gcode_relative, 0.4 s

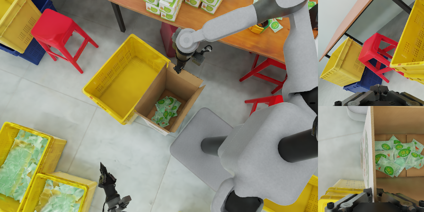R 467 -128 90, -2 8 -100, -13 99 8, 3. L 466 503 65, 88 -36 -30, -43 -41 -80, 0. Camera 305 228 1072, 12 -15 -98, -77 -64 0

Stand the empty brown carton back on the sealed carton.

T1 G91 G1 X-2.9 Y23.4 Z24.8 A2.7 B0.2 C-0.3 S0.0
